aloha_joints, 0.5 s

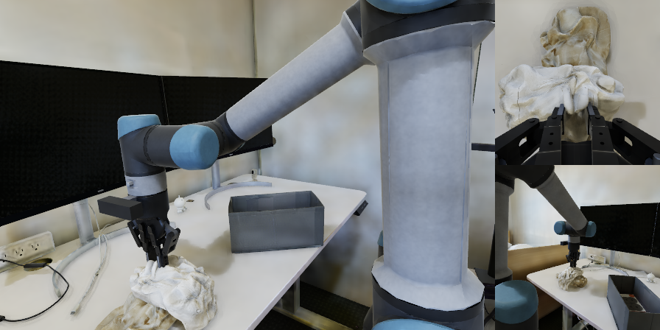R joints -180 -85 115 -121 -90 272, 475 137 123, 0 0 -100, 100 -2 0, 22. Camera 54 494 441, 46 -86 -23, -89 -46 -5
[-3.135, -1.484, 2.015, -2.107, -1.571, 4.743, 0.26]

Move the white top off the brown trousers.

[-3.134, -1.486, 2.015, -2.100, -1.572, 4.743, 0.00]
